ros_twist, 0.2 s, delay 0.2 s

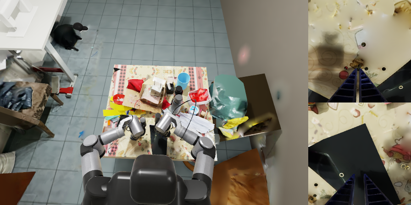R 368 -79 36, 0 0 -100, -49 -87 0, 18. L 350 86 32, 0 0 -100, 71 -71 0, 7. Camera 74 -24 1274, 42 1 -91, 3 -100 1

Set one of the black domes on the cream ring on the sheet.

right_twist: {linear: {x: -0.020, y: -0.145, z: 0.002}, angular: {x: -0.01, y: -0.01, z: 0.22}}
right_gripper: {position: 0.018}
left_twist: {linear: {x: 0.027, y: -0.148, z: 0.013}, angular: {x: 0.00, y: 0.00, z: 0.00}}
left_gripper: {position: 0.004}
